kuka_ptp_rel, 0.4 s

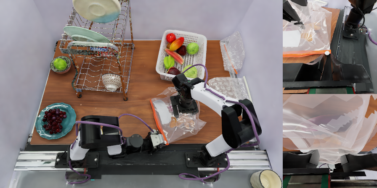R joints 25 88 55 -54 4 17, 207 -210 58, 6 -5 -100, 13 -99 6, 63. L joints -81 116 24 78 -5 -1, 79 -103 18, 25 -94 -25, -97 -26 0, 21. Camera -171 13 954, 49 -1 -87, 0 -100 1

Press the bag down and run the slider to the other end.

R: PTP_REL {A1 -0.09, A2 -0.08, A3 -0.12, A4 0.05, A5 0.00, A6 -0.09}
R: GRIP(63.3)
L: PTP_REL {A1 2.60, A2 -0.67, A3 -0.24, A4 -0.43, A5 2.64, A6 0.62}
L: GRIP(13.4)
